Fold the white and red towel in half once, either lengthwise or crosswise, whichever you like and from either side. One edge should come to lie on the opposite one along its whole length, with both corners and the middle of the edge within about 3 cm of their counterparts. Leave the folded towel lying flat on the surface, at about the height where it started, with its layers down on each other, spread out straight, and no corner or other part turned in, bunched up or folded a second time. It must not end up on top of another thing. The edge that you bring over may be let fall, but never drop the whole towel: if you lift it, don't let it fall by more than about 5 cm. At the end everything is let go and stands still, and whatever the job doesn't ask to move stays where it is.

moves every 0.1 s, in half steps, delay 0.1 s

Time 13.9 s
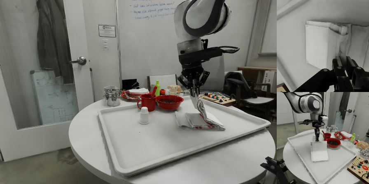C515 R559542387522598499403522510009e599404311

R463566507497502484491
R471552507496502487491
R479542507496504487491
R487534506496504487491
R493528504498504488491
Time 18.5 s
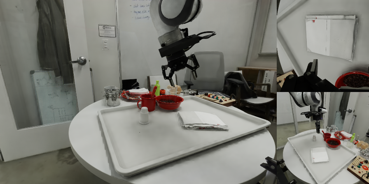C515 R550530390536593498408536513084e593407313

R497504484494496506500
R498500492497498505500
R499496498
R501496502
R501496502
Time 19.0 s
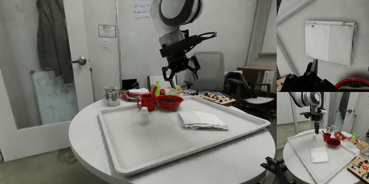C515 R550531388535594495407535510084e593407313

hold
hold
hold
hold
hold
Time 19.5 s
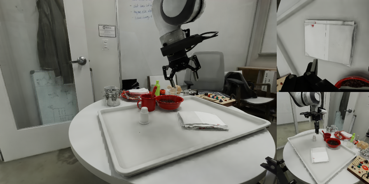C515 R550531388534594496407534510084e594406312

hold
hold
hold
hold
hold
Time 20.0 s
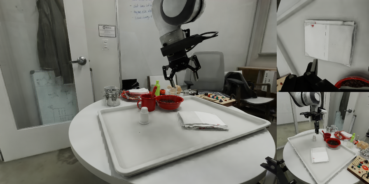C515 R550531388534594496407534510084e594406312

hold
hold
hold
hold
hold
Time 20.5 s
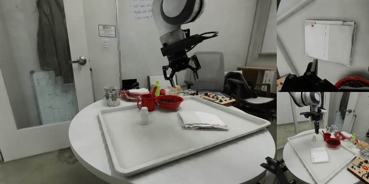C515 R550531388534594496407534510084e594406312

done
